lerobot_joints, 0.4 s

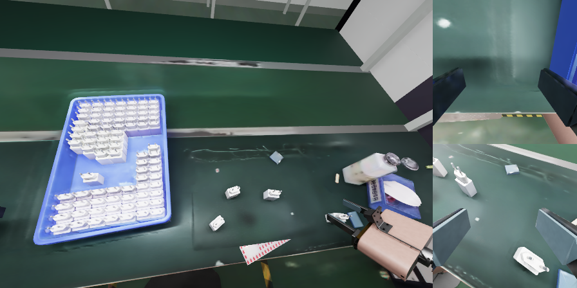R joints 65 -27 -78 -112 75 39 -19, 368 -491 96, 67 31 -67, 43 -90 1, 70. L joints -115 -86 102 -111 -13 131 -19, 458 405 97, 3 -3 -100, 2 -100 3, 78. Camera 346 -63 572, 47 -17 -86, -13 -98 13
{"right_j1.pos": 64.9, "right_j2.pos": -26.6, "right_j3.pos": -77.8, "right_j4.pos": -112.1, "right_j5.pos": 74.9, "right_j6.pos": 38.9, "right_j7.pos": -18.6, "right_grip.pos": 90, "left_j1.pos": -114.6, "left_j2.pos": -86.1, "left_j3.pos": 101.8, "left_j4.pos": -110.5, "left_j5.pos": -13.1, "left_j6.pos": 131.3, "left_j7.pos": -19.3, "left_grip.pos": 100}

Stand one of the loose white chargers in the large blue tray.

{"right_j1.pos": 69.6, "right_j2.pos": -20.8, "right_j3.pos": -81.5, "right_j4.pos": -98.4, "right_j5.pos": 106.1, "right_j6.pos": 47.2, "right_j7.pos": -56.3, "right_grip.pos": 87, "left_j1.pos": -114.6, "left_j2.pos": -86.1, "left_j3.pos": 101.8, "left_j4.pos": -110.5, "left_j5.pos": -13.1, "left_j6.pos": 131.3, "left_j7.pos": -19.3, "left_grip.pos": 100}
